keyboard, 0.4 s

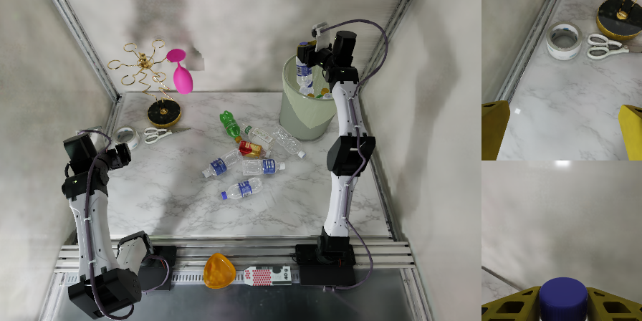R 230 612 823, -48 22 85, 87 -2 50, 28. L -413 713 435, -24 63 74, 95 0 30, 81. Camera 965, 1 87 50, 100 -1 0

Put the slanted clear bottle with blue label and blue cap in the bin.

R> f14 w1 k2 x7
